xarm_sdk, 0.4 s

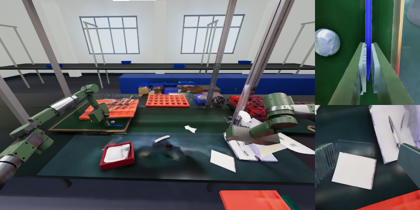R 532 -407 154, 54 -17 -82, -27 -96 2, 76. L 764 376 70, -1 -27 -96, -100 1 0, 6. Base. Camera 133 -3 580, 88 1 -48, 1 -100 0
right.set_servo_cartesian([532.3, -406.8, 154.2, 178.3, -34.4, -14.8])
right.set_gripper_position(750)
left.set_servo_cartesian([764.1, 376.3, 69.7, 179.8, -15.8, -90.3])
left.set_gripper_position(56)
base.move(0.0, 0.0, 0.0)

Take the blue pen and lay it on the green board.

right.set_servo_cartesian([537.0, -453.0, 155.8, 180.0, -35.7, -27.3])
right.set_gripper_position(795)
left.set_servo_cartesian([763.5, 376.4, 66.5, 179.7, -15.8, -90.4])
left.set_gripper_position(0)
base.move(-0.1, 0.0, 0.0)
